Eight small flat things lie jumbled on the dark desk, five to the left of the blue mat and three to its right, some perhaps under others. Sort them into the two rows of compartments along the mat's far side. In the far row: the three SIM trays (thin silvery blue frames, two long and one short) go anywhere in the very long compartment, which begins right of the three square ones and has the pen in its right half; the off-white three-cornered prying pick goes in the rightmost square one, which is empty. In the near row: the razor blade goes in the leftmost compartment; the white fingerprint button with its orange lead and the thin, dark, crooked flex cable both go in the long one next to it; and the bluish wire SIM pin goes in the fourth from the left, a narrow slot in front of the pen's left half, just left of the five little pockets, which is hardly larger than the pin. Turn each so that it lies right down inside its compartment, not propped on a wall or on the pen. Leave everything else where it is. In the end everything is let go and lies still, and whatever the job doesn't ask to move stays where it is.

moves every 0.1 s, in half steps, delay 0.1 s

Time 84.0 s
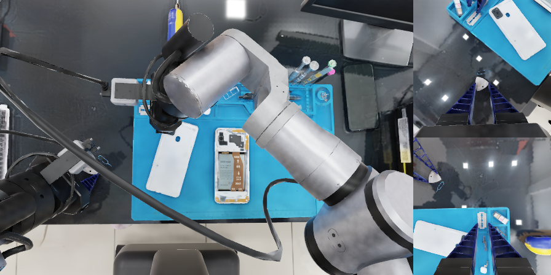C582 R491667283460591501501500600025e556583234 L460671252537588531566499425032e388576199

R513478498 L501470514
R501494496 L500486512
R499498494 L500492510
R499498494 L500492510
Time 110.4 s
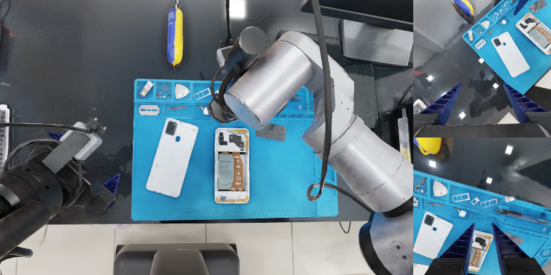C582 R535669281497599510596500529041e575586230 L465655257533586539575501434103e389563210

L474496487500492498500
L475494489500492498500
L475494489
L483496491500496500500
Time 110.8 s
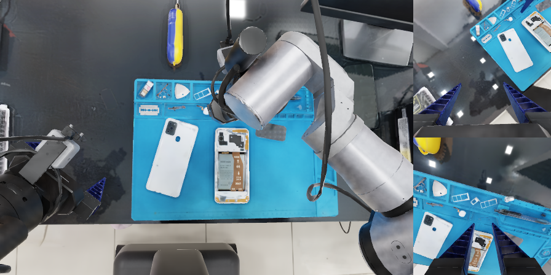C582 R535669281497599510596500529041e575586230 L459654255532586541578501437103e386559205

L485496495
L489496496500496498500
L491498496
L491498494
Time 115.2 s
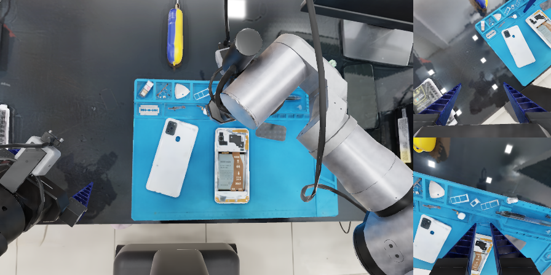C582 R534671281498600509596500528033e574587230 L454653253531585542580500440103e384556202

R502492502
R502496500
hold
hold
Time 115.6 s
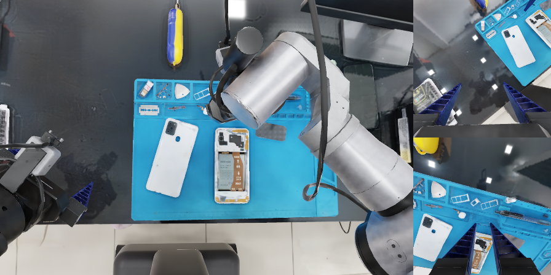C582 R534670282498600510596500527033e575587229 L454653253531585542580500440103e384556202

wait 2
R519494497500508500500
R535490496500516500500
R548494494500520500500
R542498493500518500500
R538500493500516500500
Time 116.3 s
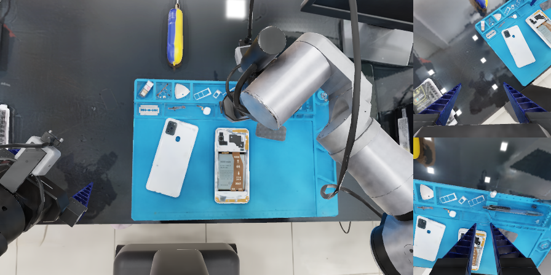C582 R543669281499600510599500514033e580586228 L454653253531585542580500440103e384556202

R521500496500508500500
R519504497500506500500
R517504497500508500500
R519504497500508500500
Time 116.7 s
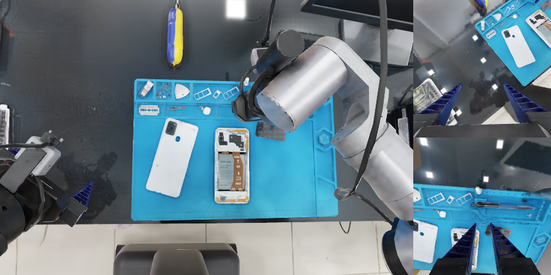C582 R548669280500600510600499507033e584587226 L454653253531585542580500440103e384556202

R514502499500506500500
R513502498500506500500
R510502500
R512504500502504500500
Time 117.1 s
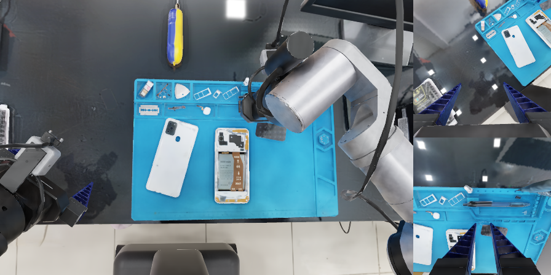C582 R550669279500600510600499504033e586587225 L454653253531585542580500440103e384556202

R513504498502506500500
R509502498
hold
hold
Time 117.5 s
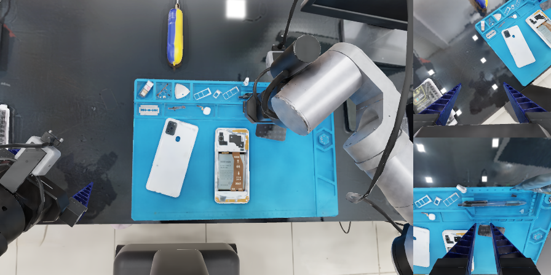C582 R552670279501599510600499501033e587587224 L454653253531585542580500440103e384556202

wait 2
R499504504
R499510506
R499508506
R499504504
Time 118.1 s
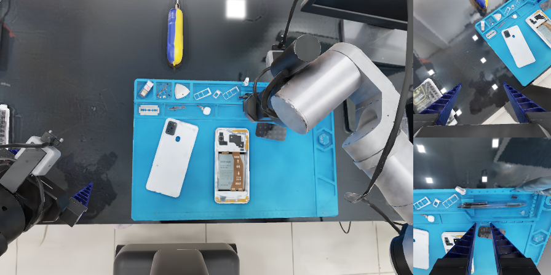C582 R552671280500599510600500501033e586587224 L454653253531585542580500440103e384556202

R499502504
R497500506
R497500506
R497498504
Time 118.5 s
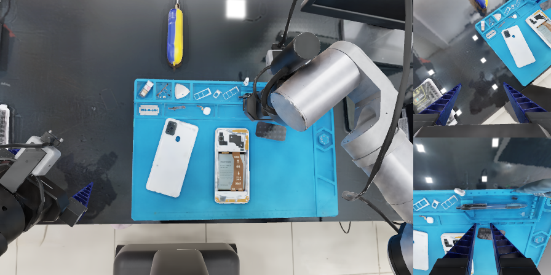C582 R552671280500600510600499501033e586587225 L454653253531585542580500440103e384556202

R497498504
R497498504
R499498504
R499498504
R499498504
R499498504
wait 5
R499500504500502500504
hold
hold
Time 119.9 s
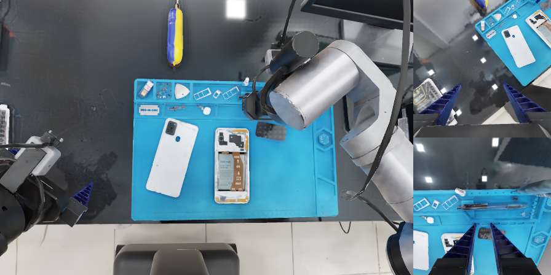C582 R552671280500600509600500501036e585587225 L454653253531585542580500440103e384556202

hold
hold
hold
R502492500
R501486496
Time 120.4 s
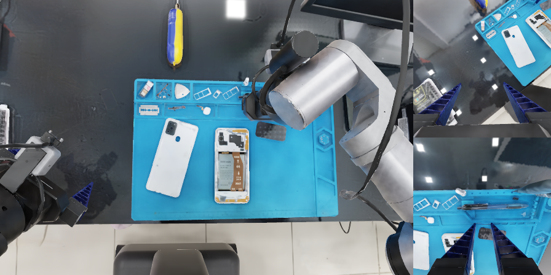C582 R552671280501600510600499500036e587587223 L454653253531585542580500440103e384556202

R501482484516500501500
R503484472530500501500
R500492457528498501500
R495494460522498500500
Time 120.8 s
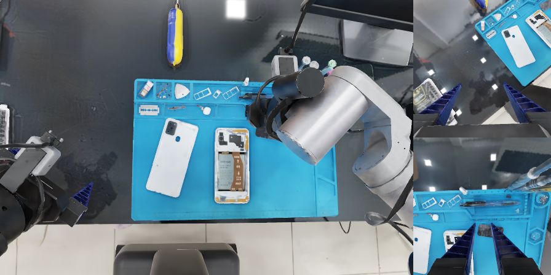C582 R552667278501596529600500499036e595588217 L454653253531585542580500440103e384556202

R496496467516498499500
R498502475508498499500
R500502478506500501500
R504500480508500499500
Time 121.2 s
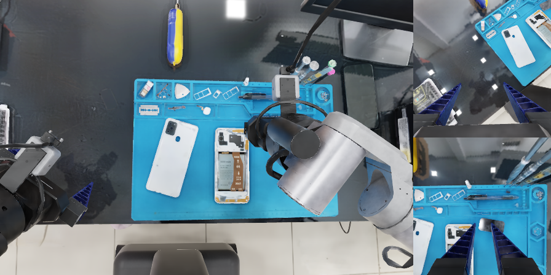C582 R552665275500592539600500500036e601590210 L454653253531585542580500440103e384556202

R502502478508500499500
R502502478508500499500
R502502478508500499500
R502502478506500499500
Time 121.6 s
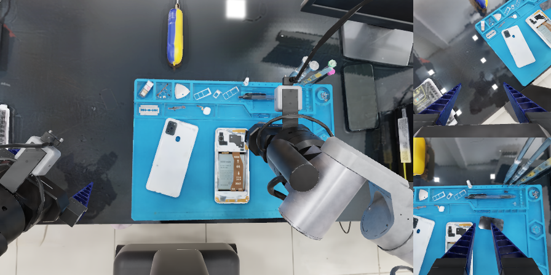C582 R552664273500588547600500501036e603591206 L454653253531585542580500440103e384556202

R503504482
R504506489
R504506491
R504506491
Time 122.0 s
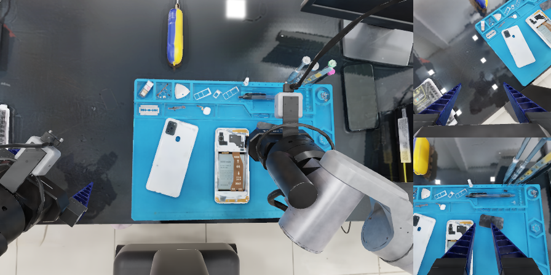C582 R551663272500587549600500501036e604591204 L454653253531585542580500440103e384556202

R504508491
R504508491
R503504494
R503502496
hold
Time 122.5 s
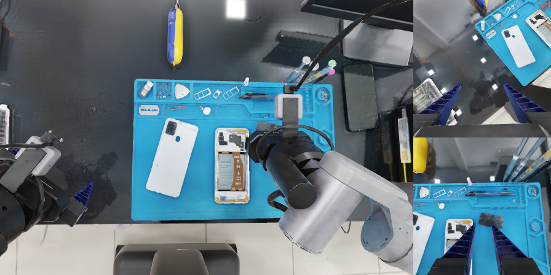C582 R552664271500588548600499501036e605591204 L454653253531585542580500440103e384556202

hold
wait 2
R523486494502484500540
R549472489504468501540
R554466492506468501540
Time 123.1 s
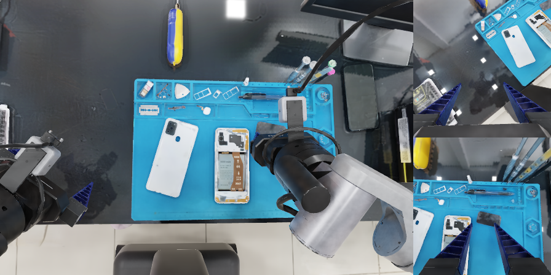C582 R557662269494587548599499513071e610586201 L454653253531585542580500440103e384556202

R540472493506474501532
R532478494504480501520
R517486497502488500507
R514488501502490500500
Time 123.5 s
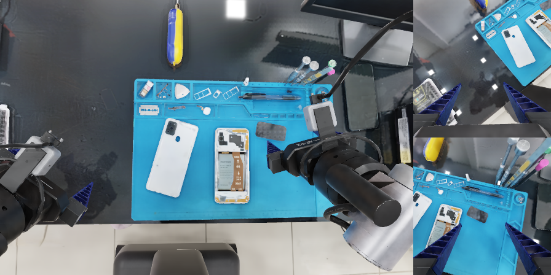C582 R564658268487586549596499527102e619574195 L454653253531585542580500440103e384556202

R513486498502488502500
R518486499502490500500
R513490498502490500500
R508492499502492500500
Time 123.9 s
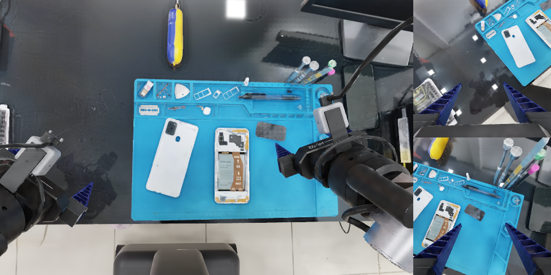C582 R567656267482586548594500535102e622569193 L454653253531585542580500440103e384556202

R510492500502494500500
R510490500502492500500
R510490500502492500500
R508492501
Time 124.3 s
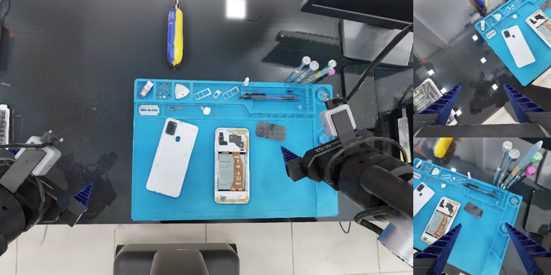C582 R569654266480586548592500540102e623566192 L454653253531585542580500440103e384556202

R504496503
R499498504
R499498504
R499498504
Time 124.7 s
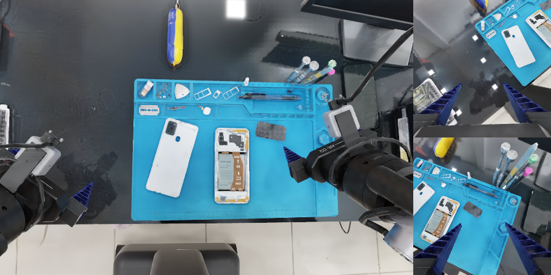C582 R570654266480586548592500540102e624564192 L454653253531585542580500440103e384556202

R497498504
hold
hold
hold
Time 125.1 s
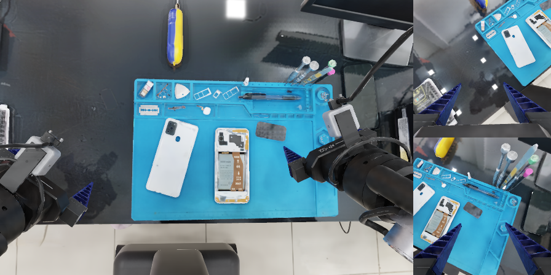C582 R570654266480585548592500540102e624564192 L454653253531585542580500440103e384556202

hold
hold
hold
hold
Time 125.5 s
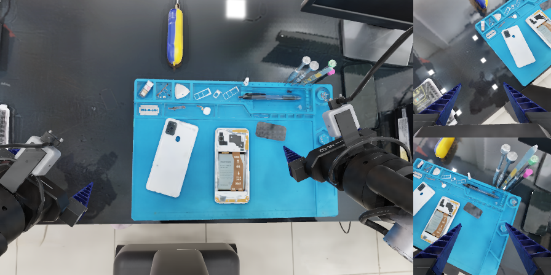C582 R570654267479585548592500540102e624564192 L454653253531585542580500440103e384556202

hold
hold
hold
hold
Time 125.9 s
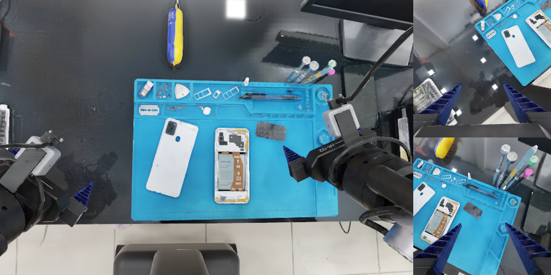C582 R570654267479585548592500540102e624564192 L454653253531585542580500440103e384556202

done
